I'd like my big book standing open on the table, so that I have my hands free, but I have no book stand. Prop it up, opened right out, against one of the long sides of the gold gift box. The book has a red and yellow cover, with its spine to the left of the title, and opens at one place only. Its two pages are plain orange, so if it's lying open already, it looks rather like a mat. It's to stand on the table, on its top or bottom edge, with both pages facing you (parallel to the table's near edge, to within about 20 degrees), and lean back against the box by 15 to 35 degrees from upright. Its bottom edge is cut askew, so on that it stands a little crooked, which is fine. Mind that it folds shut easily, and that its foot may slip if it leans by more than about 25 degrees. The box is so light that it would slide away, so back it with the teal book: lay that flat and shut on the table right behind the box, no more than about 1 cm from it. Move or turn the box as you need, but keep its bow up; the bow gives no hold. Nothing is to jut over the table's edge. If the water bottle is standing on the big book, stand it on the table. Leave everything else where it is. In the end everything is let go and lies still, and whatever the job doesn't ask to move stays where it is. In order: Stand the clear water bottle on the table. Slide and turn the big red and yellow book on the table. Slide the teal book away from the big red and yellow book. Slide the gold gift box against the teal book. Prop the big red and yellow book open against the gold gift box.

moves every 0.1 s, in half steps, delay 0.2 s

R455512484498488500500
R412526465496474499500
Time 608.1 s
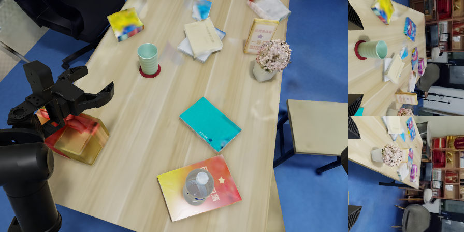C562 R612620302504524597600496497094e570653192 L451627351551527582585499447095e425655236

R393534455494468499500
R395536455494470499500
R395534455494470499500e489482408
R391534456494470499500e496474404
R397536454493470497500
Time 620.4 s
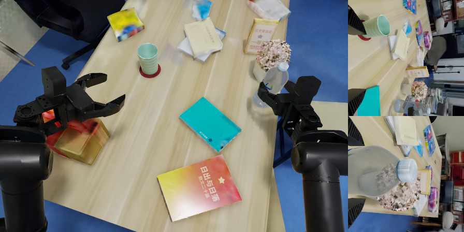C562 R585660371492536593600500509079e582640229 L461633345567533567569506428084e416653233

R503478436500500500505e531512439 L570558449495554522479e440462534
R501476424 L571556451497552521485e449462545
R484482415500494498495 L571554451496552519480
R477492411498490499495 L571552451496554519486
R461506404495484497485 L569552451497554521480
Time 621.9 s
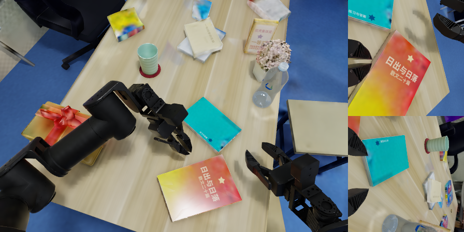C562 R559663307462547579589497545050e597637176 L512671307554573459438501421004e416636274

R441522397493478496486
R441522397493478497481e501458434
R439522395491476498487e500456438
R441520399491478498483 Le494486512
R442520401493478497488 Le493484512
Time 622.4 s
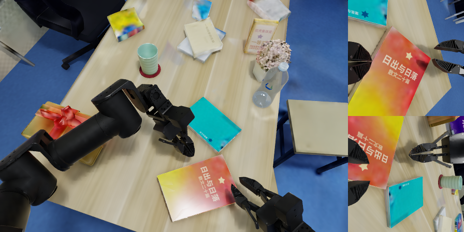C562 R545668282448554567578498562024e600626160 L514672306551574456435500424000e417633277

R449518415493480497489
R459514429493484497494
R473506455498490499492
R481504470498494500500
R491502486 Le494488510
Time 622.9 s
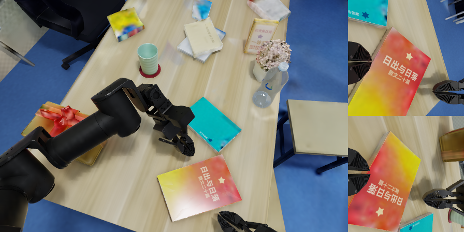C562 R533672261440559555567500574002e602616152 L514672307551574456435500424000e416631278

R495500495 Le496488509
hold
hold
hold
R494502501 L496504501
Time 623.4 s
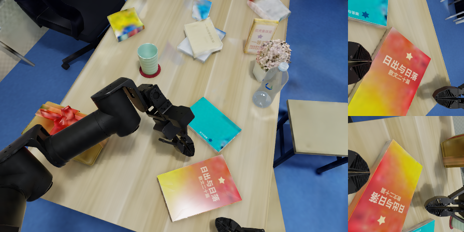C562 R532673259439559553566500575000e602614151 L514672307551574456435500424000e415630279

R490506502 L492508502
R491510504 L489510505
R491512506 L488512503
R491512506 L490512502
R491510506500498500500 L490510502
R495512505 L494512501
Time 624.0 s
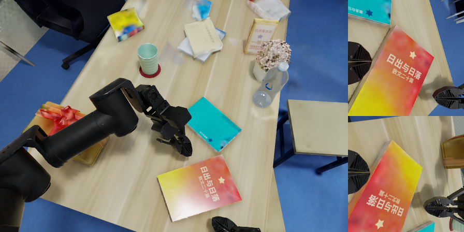C562 R529674259439559553566500575000e602616152 L512674307551574456434500424000e414630279

R499514504 L498514500
R499512502 L500514498e495494503
R499512502 L501514496e495494503
R499514504 L498514499
R499512502 L500512498
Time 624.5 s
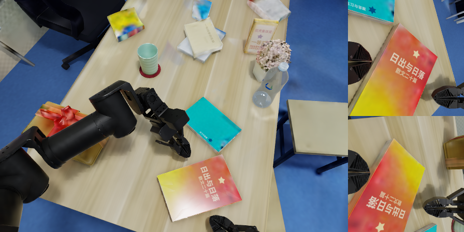C562 R528677260439559552565500576000e602618154 L511677307551574456435500424000e413630278

R499512502 L500514498
R499512504 L501516498
R499512504 L501514498
R499512502 L501514496
R499514502 L501516496
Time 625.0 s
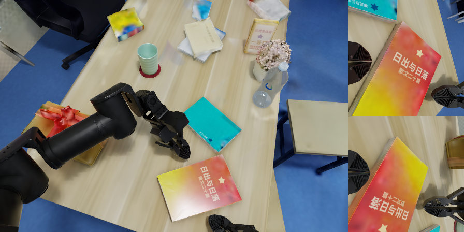C562 R528681261439559552565500576000e601620154 L511680307551574456435500424000e413630278

R499510502 L501512496
R499508502 L501512498
R500510502 L502512500
R500514500 L500514498
R500512500 L500514498
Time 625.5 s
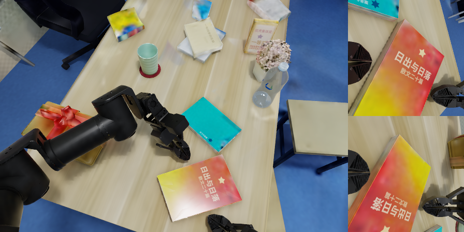C562 R528683261439559552565500576000e600621155 L511683306551574456435500424000e414631278

R498512500 L500514500
R500512502 L502514500
R500500500 L500500500
R500500500 L500500500
hold
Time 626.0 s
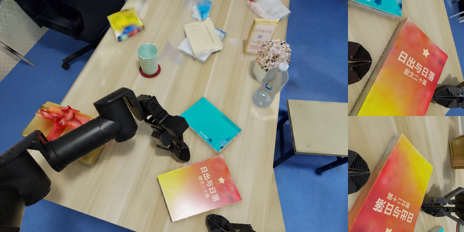C562 R528686261438558553565500576000e600622155 L511686307551574456435500424000e414632277

hold
hold
hold
R499496502 L501494498
R499492504 L503490493
R499490504 L503490493
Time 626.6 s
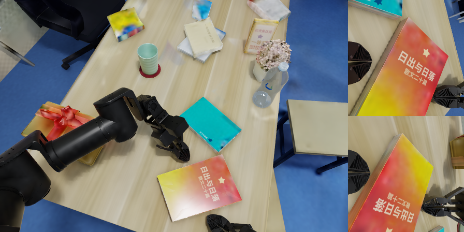C562 R528686261439559552565500576000e600622155 L511686306551574456435500424000e414632277

R498492509 L504494491
R498496511 L504496489
R496496511 L503498487
R496498511 L503500487
R495498514 L505502485
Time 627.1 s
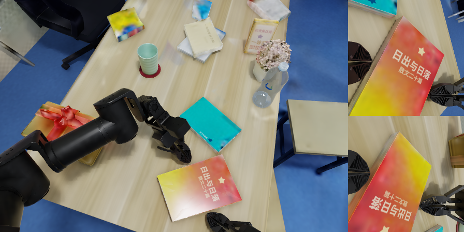C562 R528684263439559553565500576000e599623156 L512684304551574456435500424000e414632277

R496500511 L503502487
R498498509 L500502490
R499496506 L502502489
R501496506 L502504489
R501496506 L502504489
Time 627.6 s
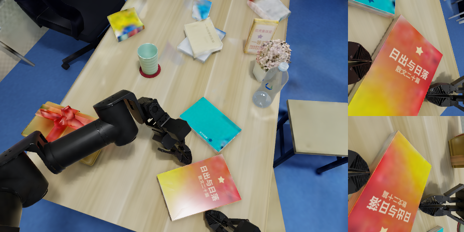C562 R526685264438559552565501576000e599625158 L512684304551575458436501424000e413632276

R501494506 L502502489
R501494506 L502502489
R501496506 L502502489
R501496506 L502504489
R526496496504492501500 L504504466498494500500
R550496486504484501500 L510502444498486500500
R572500483501482498500 L511502425498482500500
R575498487501480498500 L512500421498480499500
R574498493501478498500 L512498419498482499500
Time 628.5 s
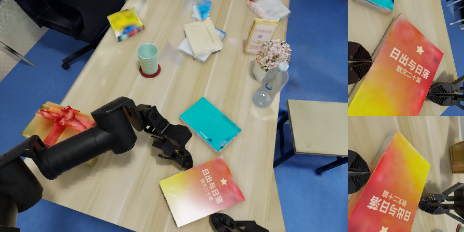C562 R530685262434558548560501580000e602621158 L513684300554575461441501420000e410633274

R570498500504480499500 L515498423498484499500
R545496506504488499500 L512496446498490499500
R538496512504490499500 L511496450495492497500
R534492513502486500500 L513496452497490497500
R536492514502486500500 L513496450497490497500
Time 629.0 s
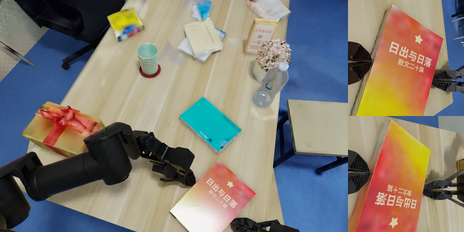C562 R547685258427559535544501590000e610613161 L515685287560576473458501409000e404636264

R521492512504492501500e500508510 L509494461498496499500
R513492511504494501500e497512507 L511494467498496499500
R511492512502492501500 L512494473498494499500
R513492513502492501500 L514494470497496497500
R509492512503494503500 L512494473499496496500
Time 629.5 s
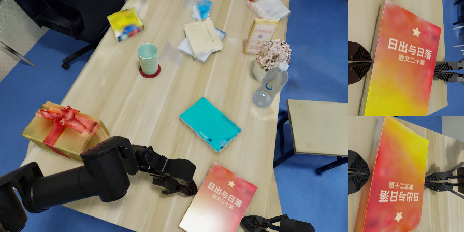C562 R554686260425560528535501594000e611614165 L517685280562576478466501406000e403638259

R507492511503494503500 L513494474499496496500
R506492509502494501500 L511494475498496499500
R506492509504494501500 L509494477
R501492506502496501500 L509494484
R497494503 L508494490
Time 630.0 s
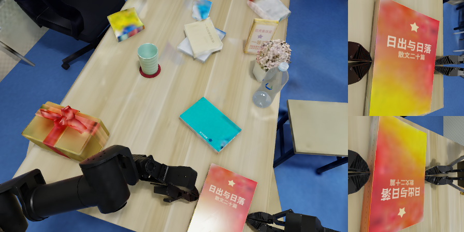C562 R558685262423560524530501595000e612615168 L518685276563575481471500404000e403640256

R494494501 L507494494
R492494502 L507494494
R492494502 L507494494
R492494500 L507494494
R492492500 L507494494
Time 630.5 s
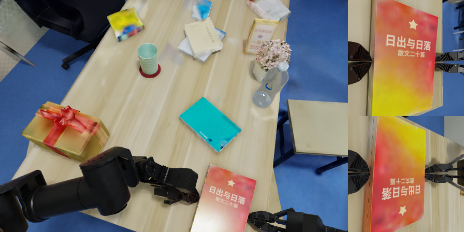C562 R558685262423560523530500596000e612615168 L518685275563575481471499404000e403640256

R492492500 L507494494
R492492500 L507494494
R492494500 L507494494
R492494500 L507494494
R492494500 L507494494
R505482497 L493484497
R519472492 L480472503
R521450503 L477450518
R514434515499502496500 L481434531502498501500
R503436549497504486500 L490436564505498503500
R493450574494508481500 L496450589506498507500
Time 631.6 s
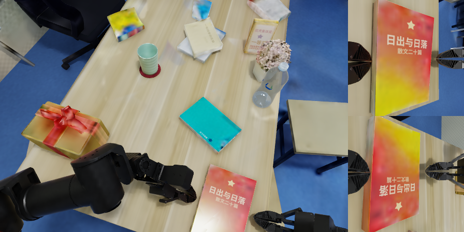C562 R561678262423559524530501595000e614611169 L515678276563575479470498405000e402638258

R486458600493510477500 L496468616506498509500
R483466611492510475500 L498476624507498511500
R478472618494510475500 L495484628507498511500
R477476620495510477500 L499482628507498511500
R478496616493510477500 L495484628505496511500
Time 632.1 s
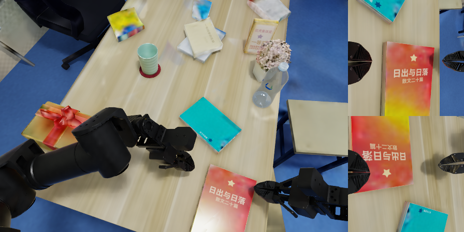C562 R561670283439575524540503592000e617613186 L513669298558579481470499405000e407632272

R481518613491510478500 L497484626507498511500
R482534599491508479500 L495494627507498511500
R486538590491508479500 L496502624505498511500
R491534568492508483500 L496516622505498511500
R492524553495506489500 L495526620505498511500
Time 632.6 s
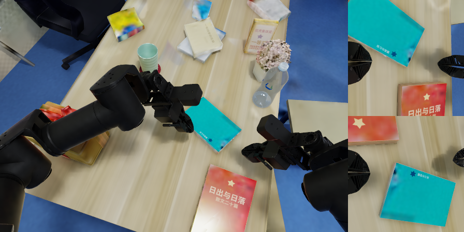C562 R556673311457587523549501587000e608622218 L513667328550585484470500405000e418623286

R499514529496504493500 L492534615503496512500
R499506515 L491534613503496512500
R501502506 L492526596502498510500
L492520580502498508500
L493512557503496505500
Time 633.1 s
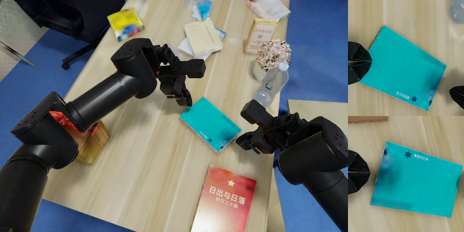C562 R555678320465591521552500585000e602622231 L513675355542590487470500405000e434616294

L493506539503496503500
L494502520
L496500509
L499498504
L499498504
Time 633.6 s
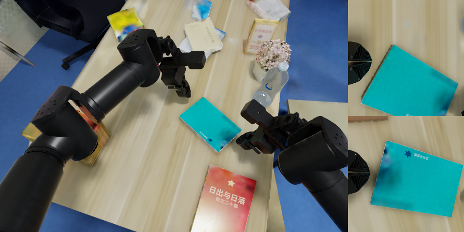C562 R555678320465591521552500585000e602622231 L512678365539591488471500404000e446610297

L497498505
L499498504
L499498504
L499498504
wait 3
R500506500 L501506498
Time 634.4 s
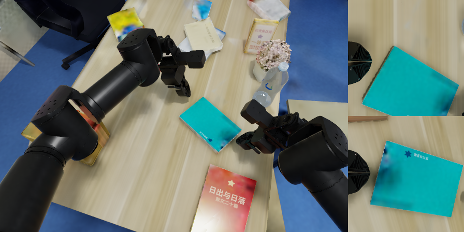C562 R555678320465591521552500585000e602622231 L512678365539591489472500404000e446610297

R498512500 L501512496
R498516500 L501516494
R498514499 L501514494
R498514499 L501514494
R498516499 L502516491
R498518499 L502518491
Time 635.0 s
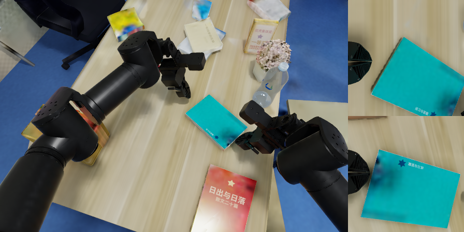C562 R555680320465591522552500585000e601623231 L512680365540591489472501404000e446611297

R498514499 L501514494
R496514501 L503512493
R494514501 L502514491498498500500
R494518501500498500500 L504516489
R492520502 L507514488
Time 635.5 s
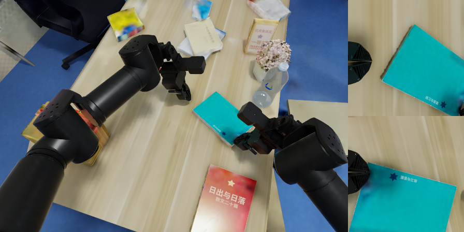C562 R554682321465591522552499585000e600624231 L512682364540591489472501404000e446612296

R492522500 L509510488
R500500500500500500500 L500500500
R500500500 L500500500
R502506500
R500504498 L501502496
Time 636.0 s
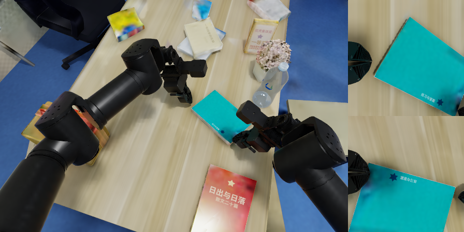C562 R553682323465591523551498586000e600624232 L513684363540591489473500404000e446614296

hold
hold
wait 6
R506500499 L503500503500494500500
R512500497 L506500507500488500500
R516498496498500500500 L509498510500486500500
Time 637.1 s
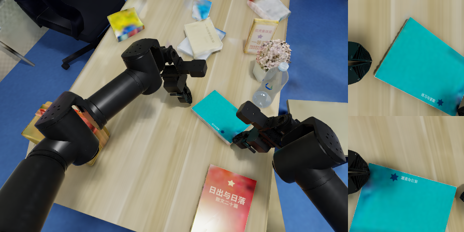C562 R554682322465591523551499586000e600624231 L513684362539591489473500404000e446614296

R516496496 L511498510500486500500
R516494500500502498500 L511498510502486500500
R516494500 L509498510502486500500
R511494502 L507498504500492500500
R509502502498500500500 L509498502500492500500
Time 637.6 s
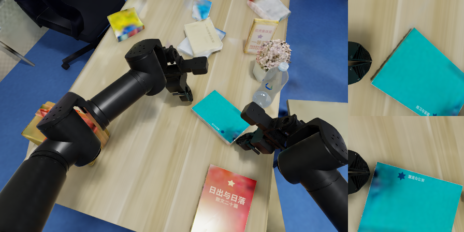C562 R557682321465591521552500586000e601623230 L514684365540591494486500401000e447614295

R507506504 L511500504500490500500
R505506505 L511500502501494498500
R499506506 L510500498
R496508507 L505502497
R496510507 L507502496500498500500
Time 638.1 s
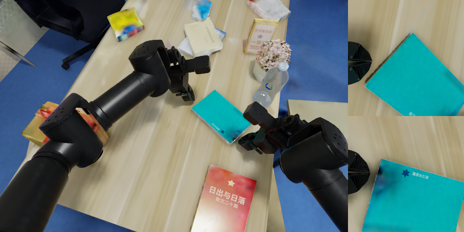C562 R559683321465591521552500585000e601623230 L516685365540591497492500400000e448615295

R492508510 L509502494
R492506510 L512502491
R492504510 L513502493
R494500512 L512502491e497494503
R491498514 L512500491e497494503
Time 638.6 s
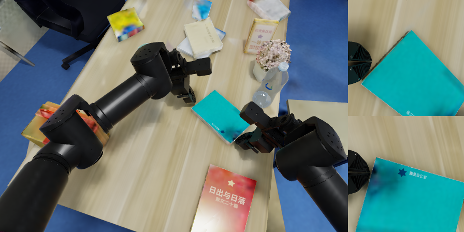C562 R557686323465591520552501586000e599624232 L518685364540591497493500400000e447616295

R491496512 L508498492
R490496511 L510500491
R491494506 L510500491
R500500500500500500500 L500500500500500500500
hold
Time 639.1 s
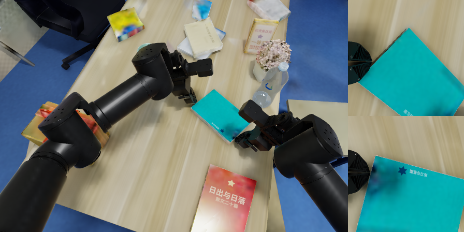C562 R557686324466592520553501585000e598624233 L518685363540592498495501400000e446615295

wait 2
R499496502 L504500499
R495494503 L507498496
R489492513 L497498495
R481492525 L484498491
R469492542504498501500 L458500489
R461492554504496501500 L443504486497502497500
R457492555 L439508483
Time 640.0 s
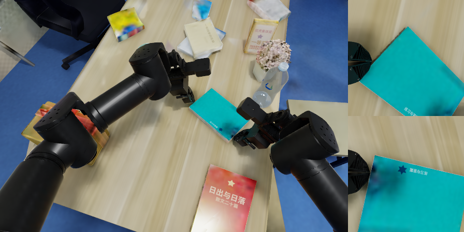C562 R555686327466592520553502585000e596624236 L515684364540592500495502400000e443616295

R460492550 L450508481496500499500
R466492541 L462508480
R475492524 L482508484
R474492522 L488508484
R473492525502498501500 L488506484498500499500
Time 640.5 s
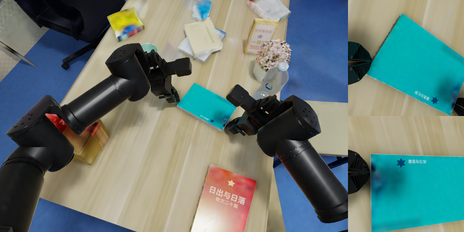C562 R549686337466592520553501585000e588622245 L501684363540591500496502400000e430618293

R469492524 L486506485
R472492519 L492506485
R473492517 L497504486
R475492514 L497504488
R473492515 L497504488
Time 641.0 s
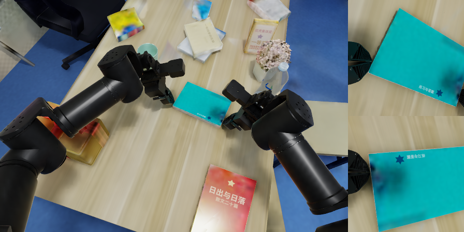C562 R547686341467592521554500584000e584621248 L497685362540592500498501400000e426618292

R473492517 L495502489
R476492512 L500502490
R481492505 L508500490
R484492504 L510498491
R484492504 L510498491
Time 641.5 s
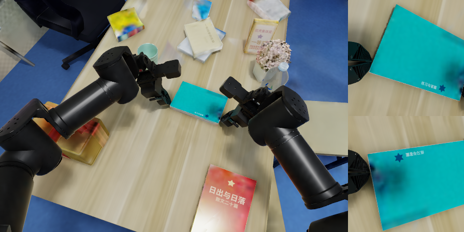C562 R546686344467592521554500584000e582620251 L493685362540592500498501400000e423619291

R484492502 L510498491
R484492502 L511498493
R484492502 L511498493
R484492502 L511498493
R484492502 L511498493
R484492502 L511498493
R484492502 L511498493
R484492502 L511498493
R484492502 L511498493
R494474499 L501480496
R505456497 L489462498
R494438491503496503514 L478430503500500498514
R482434484503498505506 L468410505502500500507
R450450469506492509514 L453402501504500499519
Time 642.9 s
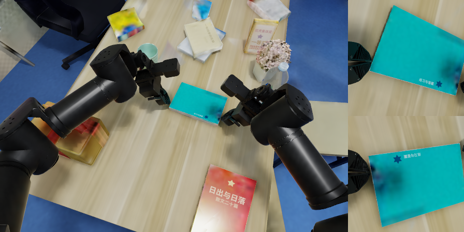C562 R545683343465592520552501585000e583619250 L493683360541591498496499400000e422618291

R429468459507490511509 L443404493502500500514
R411490445505488513520 L430410490502500500527
R404496442506488515516 L429410488502502500521
R404500440506488515523 L425412487502502501531
R402498441506486515516 L425412487504502499522
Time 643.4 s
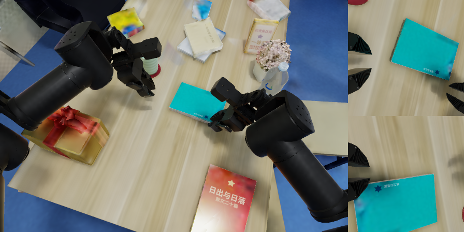C562 R530673333456587522546501589020e586623245 L478659357541591497496499400027e407608289

R400496439506486515523 L423418487504502499531
R402498439508488515516 L419426486502502500522
R404498442505488513522 L412446484502502500516
R411500445505488513515 L403462481502502501508
R428498457505490511516 L394484475500504502500
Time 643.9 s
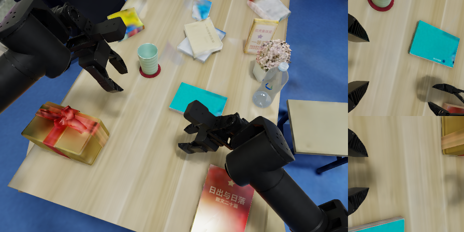C562 R505672318443580521536501593051e582633238 L458640353541591496493499400066e392599282

R442502464502492508510 L391494474502506501500
R464498480503496505507 L388500477500504502500
R481500488 L388500477500504502500
R495502495e507494504 L385500475
Re510490508 L383500476500502502500
